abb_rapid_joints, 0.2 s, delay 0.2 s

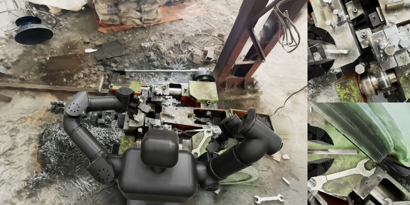R joints 4 -160 31 -142 -14 -16 17, 222 -359 64, 0 1 -100, 76 65 0, 32. L joints -130 44 -130 -122 34 39 -59, 410 184 76, 0 0 -100, -92 38 0, 35. Camera -179 20 1173, 55 2 -84, 6 -100 1
T_ROB_R: MoveAbsJ [4.0,-159.5,31.2,-141.8,-14.0,-16.2,17.3], vmax, fine, tool0;
T_ROB_R: g_MoveTo 32.0;
T_ROB_L: MoveAbsJ [-130.4,44.5,-130.5,-122.3,34.5,38.7,-59.4], vmax, fine, tool0;
T_ROB_L: g_MoveTo 35.1;

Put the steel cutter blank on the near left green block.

T_ROB_R: g_MoveTo 33.2;
T_ROB_L: MoveAbsJ [-125.3,43.6,-132.0,-121.3,32.8,38.6,-54.5], vmax, fine, tool0;
